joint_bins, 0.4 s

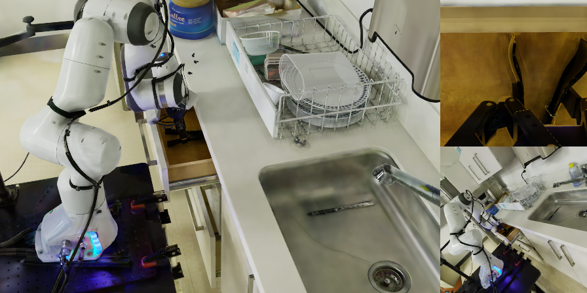R joints 53 38 -3 -126 -27 167 78, 422 -344 -145, -1 -14 -99, 100 -4 0, 53. Camera -1024 -94 1139, 71 -19 -67, -26 -97 0

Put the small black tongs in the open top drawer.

130 128 126 127 127 130 130 35
